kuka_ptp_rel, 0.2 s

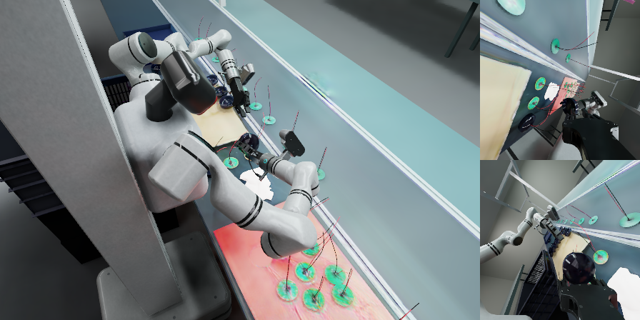R joints 34 93 -127 -79 -59 -56 154, 251 52 132, -14 90 -41, 51 -29 -81, 61. L joints -39 -83 84 26 73 113 -182, 317 183 187, -9 -92 -38, 37 -39 84, 25. Camera -69 -610 869, 29 62 -73, 91 -42 0

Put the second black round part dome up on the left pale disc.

R: PTP_REL {A1 10.20, A2 -4.13, A3 -7.17, A4 -5.35, A5 -6.23, A6 5.24, A7 21.00}
R: GRIP(50.0)
L: PTP_REL {A1 -4.01, A2 5.27, A3 4.39, A4 -0.28, A5 6.33, A6 -1.45, A7 2.41}
L: GRIP(26.2)
